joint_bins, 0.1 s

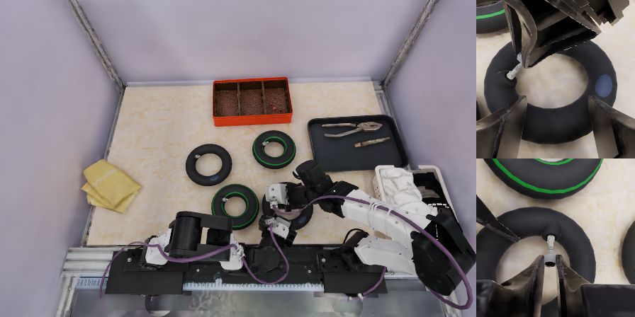R joints 40 64 29 -16 -26 -54, 180 -92 78, 14 70 -70, 95 9 29, 12. L joints -95 123 41 70 -65 -12, 125 -100 54, 88 -47 -10, -47 -88 2, 65. Camera -160 10 979, 48 4 -88, 1 -100 -4

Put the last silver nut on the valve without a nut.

128 129 128 129 128 128 0 128 128 128 128 128 128 196
